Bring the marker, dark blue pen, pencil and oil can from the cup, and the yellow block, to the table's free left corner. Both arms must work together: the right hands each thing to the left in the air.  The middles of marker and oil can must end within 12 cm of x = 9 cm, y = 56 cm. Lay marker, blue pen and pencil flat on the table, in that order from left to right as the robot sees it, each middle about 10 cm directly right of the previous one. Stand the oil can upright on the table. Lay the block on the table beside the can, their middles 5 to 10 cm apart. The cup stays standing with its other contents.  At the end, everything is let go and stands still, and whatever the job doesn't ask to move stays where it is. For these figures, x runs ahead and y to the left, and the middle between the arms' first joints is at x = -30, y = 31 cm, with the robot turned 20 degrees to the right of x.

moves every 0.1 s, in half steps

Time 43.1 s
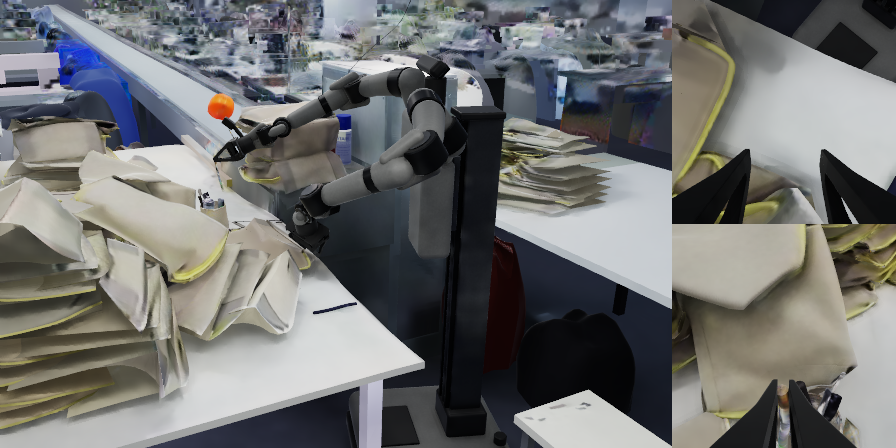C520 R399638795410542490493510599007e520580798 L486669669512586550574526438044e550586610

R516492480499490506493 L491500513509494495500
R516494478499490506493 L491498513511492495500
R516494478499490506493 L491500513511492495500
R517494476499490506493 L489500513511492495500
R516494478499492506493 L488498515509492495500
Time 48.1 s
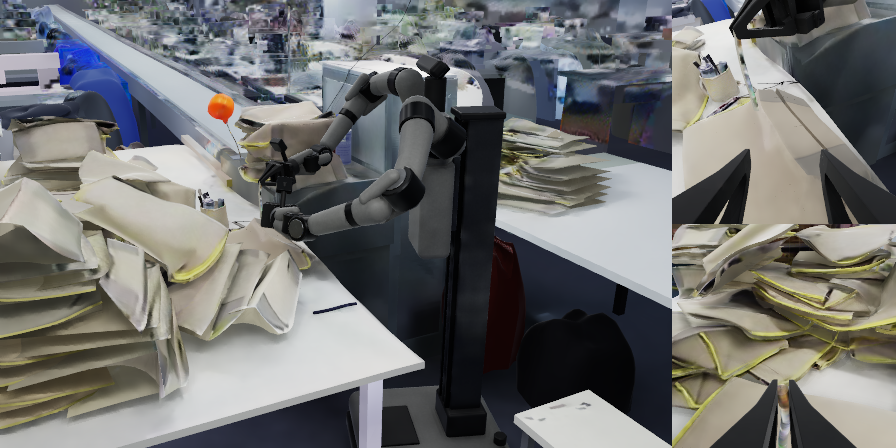C520 R444641737435515425425504566007e532580805 L461652702486519597598515511044e539609615

R521502474498490504493 L490504515507494495500
R523502470498488504493 L492506517
R524500468498488504493 L492506519
R523500470498490504493 L492508515
R523500472498490504493 L493510513500496498500
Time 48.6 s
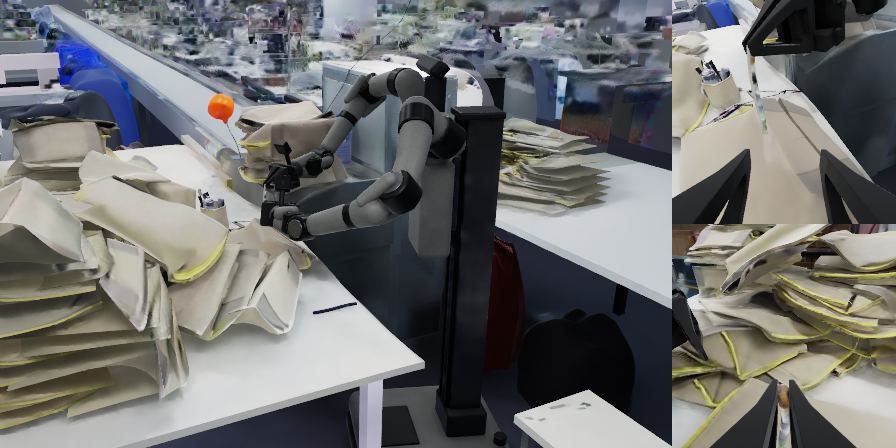C520 R448642732441514421420502560007e531581805 L460651706486516598598513512044e538611617

R516500480496494502493 L493510509
R512500483498494502493 L495512508
R514500483498494502493 L495512508
R516500482498494504493 L497514508
R516498482498494502493 L497512508
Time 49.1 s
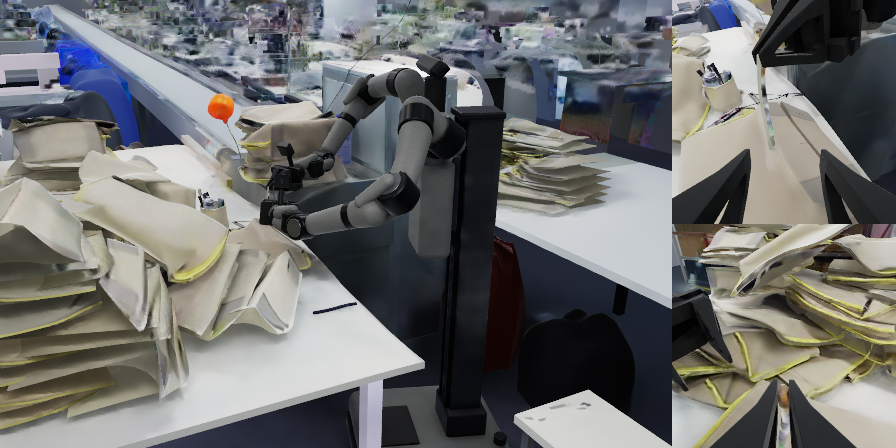C520 R451642727445512418417501556007e530582805 L459651708485515598598513513044e537612618

R514500483498494502493 L497514508
R512500485498494502493e502510504 L497514508
R509500487 L497514506
R511500489498496502493 L498514504
R509500495 L498514504
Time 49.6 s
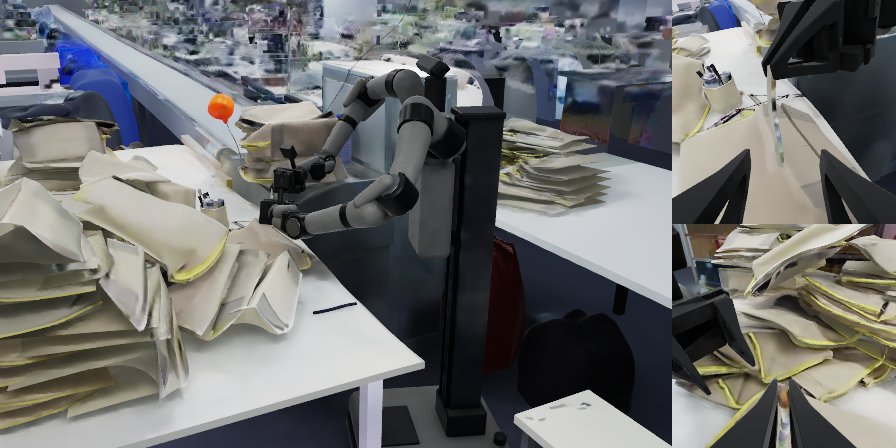C520 R454643724448511415415501553007e530583805 L459651710485515598598513513044e536612618

R507500493500498502493 L497514506
R505496492 L499514506
R505496490498498502493 L500514504
R507496489498496502493 L500516504
R507496489 L499514506
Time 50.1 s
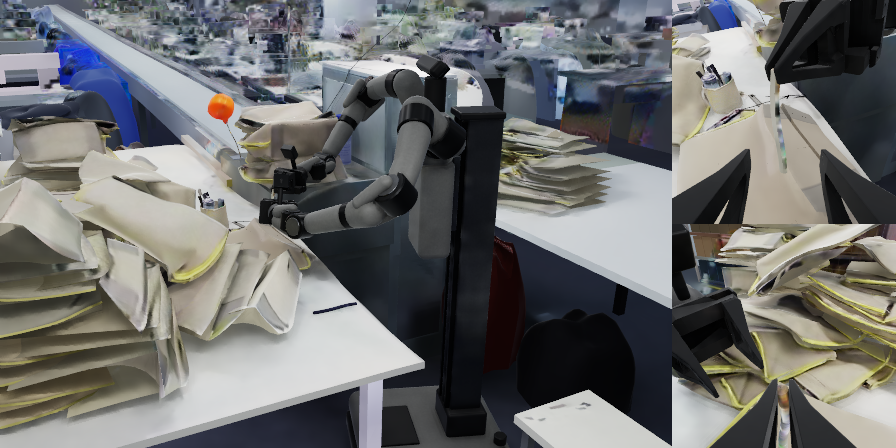C520 R455643723449511415414500551007e529583805 L458651711485515598598513513044e535613619

R509496489498496502493 L499514506
R509496487498496502493 L499514506
R509496487498496504493 L499516506
R507496489 L500514504
R505498494 L500516500
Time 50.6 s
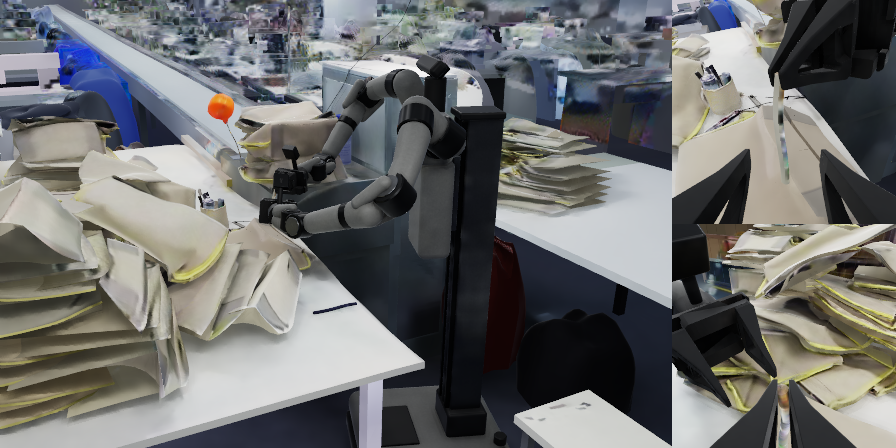C520 R456643721451510413413499549007e529584805 L458651712485515598598513513044e535613619

L500514500
L500514500
L500514500
L500510500
L500506500
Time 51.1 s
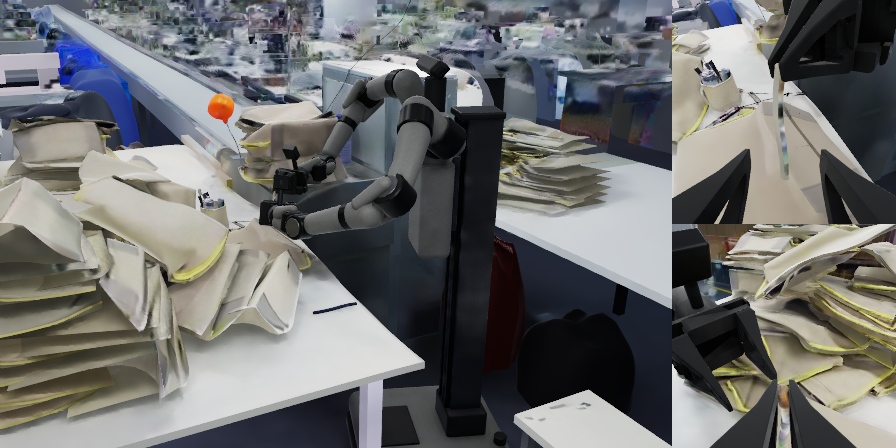C520 R456643721451509413413499549007e529584805 L458653712484516598598513514044e535613619

hold
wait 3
L497502506500500498488
L497502512500500498488
L496500518502500498494
L496500520
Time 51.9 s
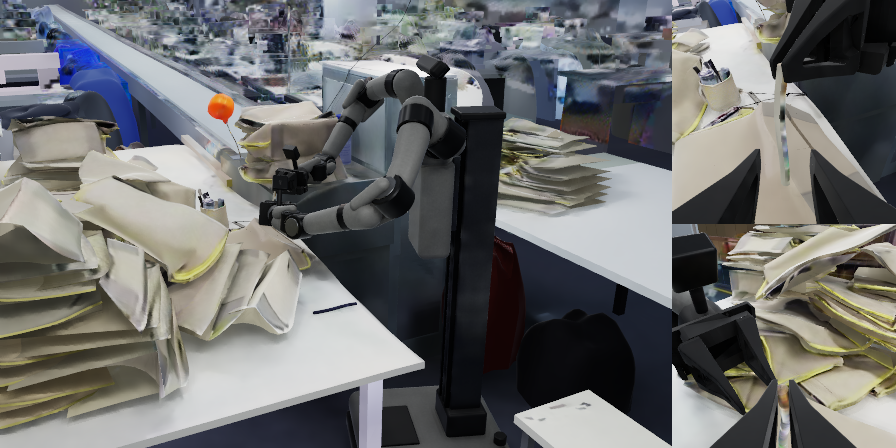C520 R456643721451509413413499549007e529584805 L458654714484516598598511514031e534614620

L496502518500500496500
L496502516
L497500514
L497498510
L499498508502500498500
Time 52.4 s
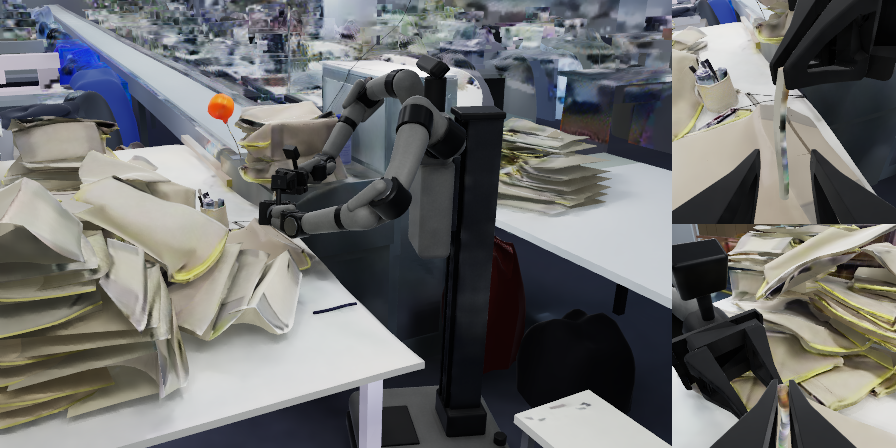C520 R456643721451509413413499549007e529584805 L457654718485516598599509514032e532616622

L497500508
L497500510
L497500510
L497498510500498498500
L497500510
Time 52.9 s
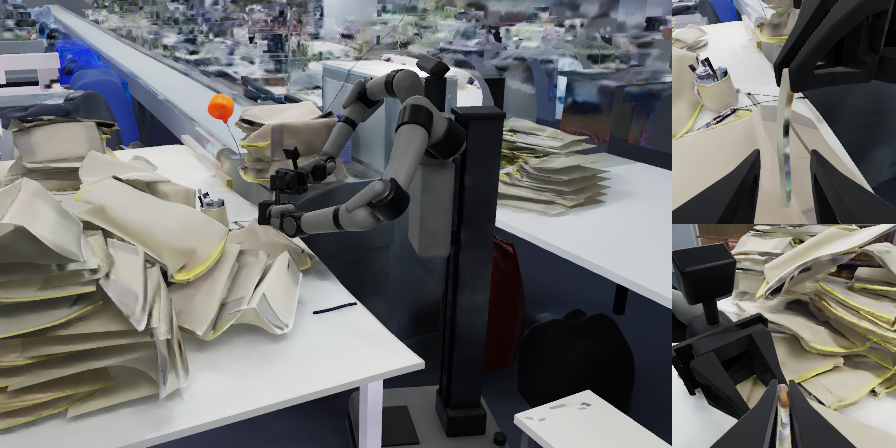C520 R456643721451509413413499549007e529584805 L456655720484516597599508515032e532617623

L499498512
L499496512502502498500
L497498512
L497498510
L499496510
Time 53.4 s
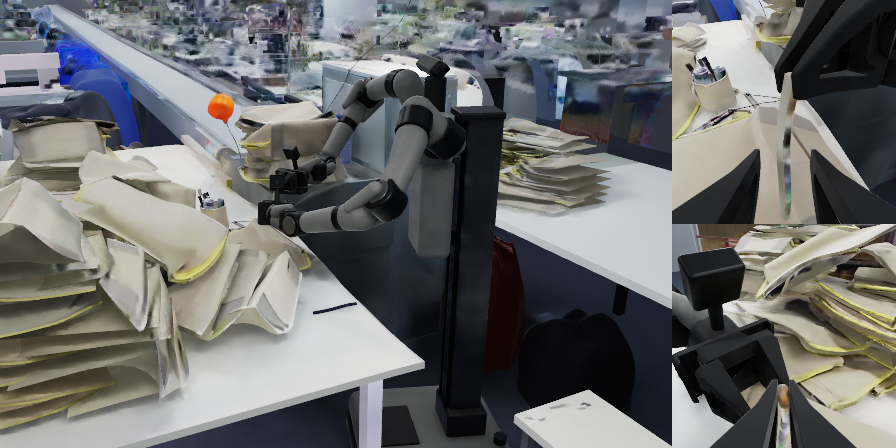C520 R456643721451509413413499549007e529584805 L456655722484516598599507515032e530618625

L499496508
L500498504500500498469
L498498500500500498469
L498496500502500500482
L498496500502500500494
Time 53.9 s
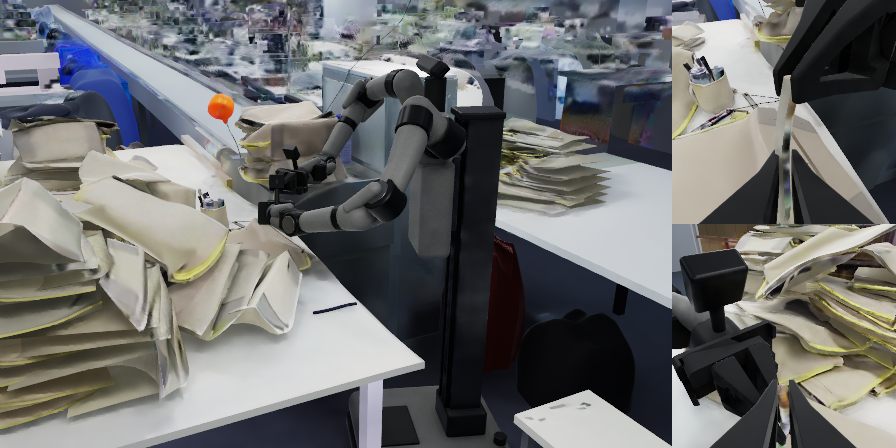C520 R456643721451509413413499549007e529584805 L456656723485516598599506515007e530618625

L498496500502500500494
L500498500500500500494
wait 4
R500500500500498500530
R500500500500498500530
R500500500500500500523
R500500500500500500504
hold
